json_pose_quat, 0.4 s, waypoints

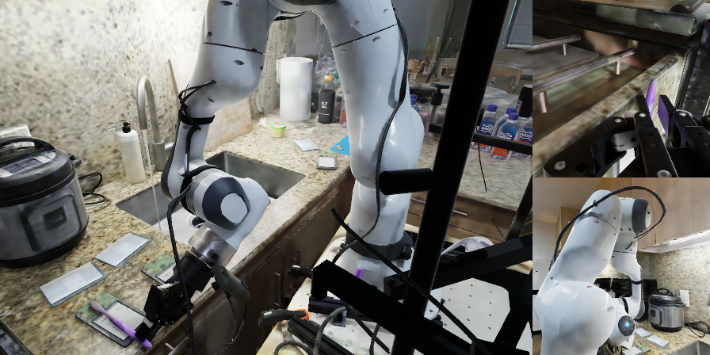R 313 362 21, 23 81 -54, -1 56 83, 17. Camera -89 639 577, 42 -78 -47, -88 -48 0
{"arm": {"position": [0.313, 0.362, 0.021], "rotation": [0.104, 0.049, 0.877, 0.467], "gripper": 0.017}}

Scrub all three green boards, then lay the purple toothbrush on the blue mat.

{"arm": {"position": [0.313, 0.342, 0.034], "rotation": [0.101, 0.046, 0.895, 0.431], "gripper": 0.022}}
